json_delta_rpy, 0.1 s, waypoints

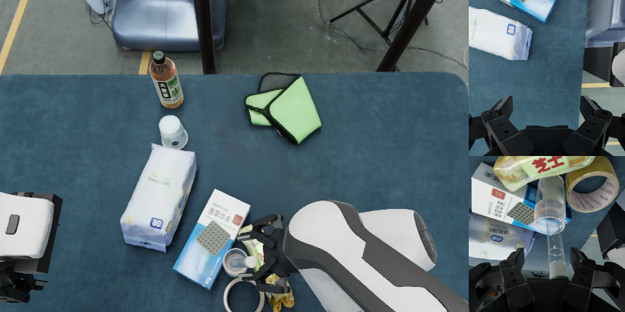R 328 -65 178, 3 70 -71, -100 -1 -5, 59. L 328 251 317, -3 0 -100, -100 3 3, 85. Camera 249 -46 875, 39 0 -92, -3 -100 -1

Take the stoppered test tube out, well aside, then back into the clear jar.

{"right": {"position": {"x": -4.5, "y": -43.3, "z": 46.4}, "rotation": {"roll": 1.0, "pitch": 0.6, "yaw": -0.6}}}
